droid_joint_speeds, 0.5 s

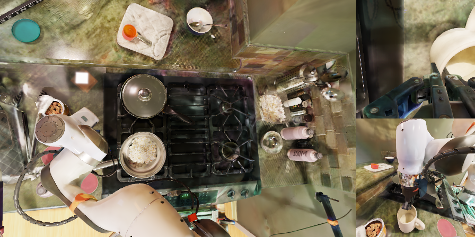R joints 16 22 27 -105 -14 124 46, 485 405 72, -2 -3 -100, -5 100 -3, 8. Camera 444 216 929, 13 -23 -96, -1 -97 23

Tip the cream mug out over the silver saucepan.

[0.00, -0.01, 0.00, -0.02, 0.00, 0.02, 0.01, 0.49]
